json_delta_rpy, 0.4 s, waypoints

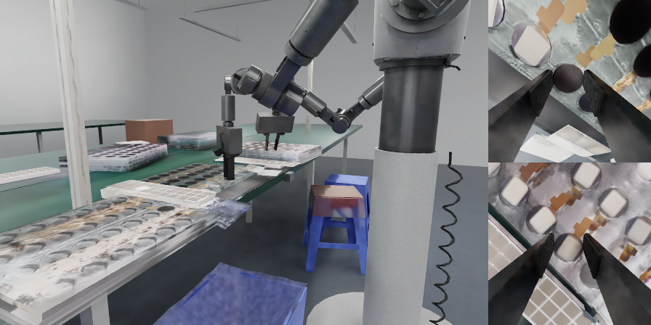R 557 -417 61, 25 -30 -92, -77 -64 0, 38. L 545 26 18, 1 0 -100, 71 -71 0, 38. Camera 30 966 266, 43 -88 -18, -90 -43 -1

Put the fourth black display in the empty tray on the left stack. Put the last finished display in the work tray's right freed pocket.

{"right": {"position": {"x": -2.0, "y": 0.2, "z": 16.4}, "rotation": {"roll": 0.1, "pitch": 0.0, "yaw": 0.1}, "grip": 0.36}, "left": {"position": {"x": -2.2, "y": -0.1, "z": 15.9}, "rotation": {"roll": 0.0, "pitch": 0.1, "yaw": 0.0}, "grip": 0.36}}
